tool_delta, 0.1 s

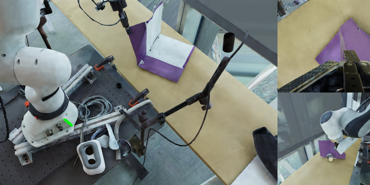R -52 791 831, 33 82 -46, -8 51 85, 2. Camera 990, 0 86 51, 100 0 0

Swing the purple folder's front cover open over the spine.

R498505499500500500498
